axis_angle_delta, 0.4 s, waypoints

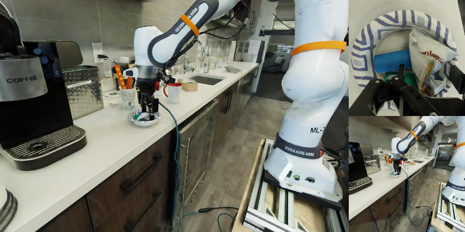R 541 127 44, 0 0 -100, -94 34 0, 66. Camera 86 637 351, 48 -77 -41, -84 -55 5

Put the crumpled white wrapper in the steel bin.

position: 0.0 0.0 0.0; rotation: 0.42 0.30 -0.86 0.9; gripper: 1.3
